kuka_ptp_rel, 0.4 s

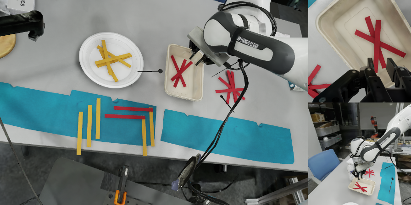R joints -37 56 44 -95 -47 129 52, 662 1 114, -3 1 -100, 43 90 0, 27. Camera 53 246 865, 45 -17 -88, 27 -91 31

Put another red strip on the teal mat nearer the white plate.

PTP_REL {A1 2.38, A2 1.59, A3 -3.37, A4 -3.14, A5 -3.28, A6 5.21, A7 4.36}
GRIP(26.8)
